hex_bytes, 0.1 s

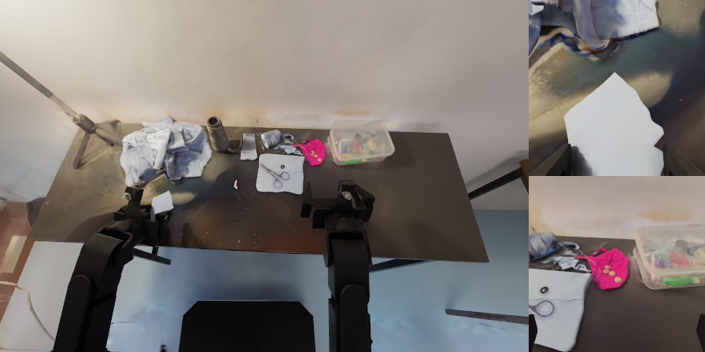R 145 524 217, 3 35 94, 100 -3 -2, 99. L -281 605 187, 19 70 69, 97 0 -26, 55. Camera 659, -1 90 43, 100 2 0

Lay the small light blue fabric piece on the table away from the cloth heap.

8008008008008008000237D07F28177FD80D7FF7E9
